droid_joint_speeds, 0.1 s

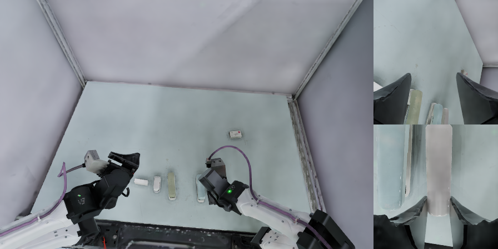R joints 51 74 35 -30 17 33, 176 -144 42, 46 7 -88, 24 -97 4, 28. L joints -54 43 30 -25 -51 -87, 231 174 188, 92 5 -39, 36 -52 78, 59. Camera -84 -28 938, 54 2 -84, 7 -100 2

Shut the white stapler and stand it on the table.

[0.01, -0.01, 0.01, -0.02, 0.00, 0.01, 0.80, 0.00, 0.00, 0.00, 0.00, 0.00, 0.00, 0.31]
